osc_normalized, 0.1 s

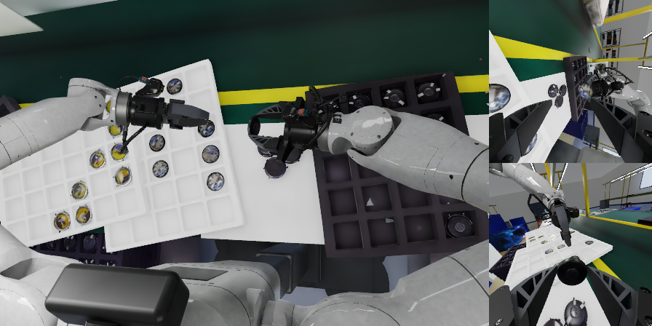R 342 -19 141, 18 94 -27, 95 -24 -20, 49. L 365 113 148, -3 -90 -44, -5 -44 90, 75. Camera 143 -197 865, 15 27 -95, 4 -96 -27

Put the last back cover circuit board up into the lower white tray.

[0.021, 0.013, 0.027, 0.090, -0.078, 0.082, 0.19, -0.008, -0.093, 0.016, -0.156, 0.015, 0.015, -0.69]
